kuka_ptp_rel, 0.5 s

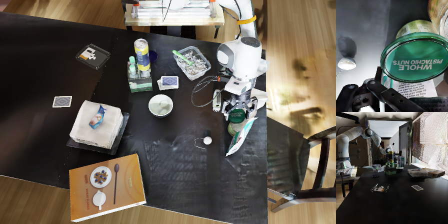R joints 25 58 -7 -81 -6 165 26, 777 264 93, 45 4 -89, -6 100 2, 85. Camera 1186 -33 950, -46 0 -89, -1 100 0

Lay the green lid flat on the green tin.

PTP_REL {A1 -0.49, A2 -0.17, A3 0.50, A4 -0.45, A5 -1.41, A6 0.73, A7 1.13}
GRIP(44.8)
